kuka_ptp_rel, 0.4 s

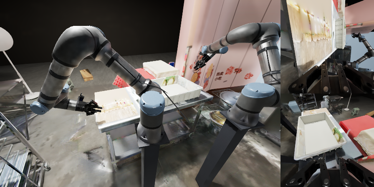R joints -103 -134 -70 -72 129 -100, 718 -432 250, 6 64 -77, 99 -11 -1, 40. L joints -15 -137 -92 -102 69 79, 328 619 111, 13 -88 -45, 6 -45 89, 28. Camera -411 431 671, 84 -15 -51, -18 -98 0

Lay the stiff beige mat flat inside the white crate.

R: PTP_REL {A1 0.03, A2 -0.02, A3 0.00, A4 0.06, A5 0.00, A6 0.05}
R: GRIP(40.0)
L: PTP_REL {A1 1.77, A2 -15.22, A3 19.24, A4 -14.17, A5 0.73, A6 4.05}
L: GRIP(28.0)
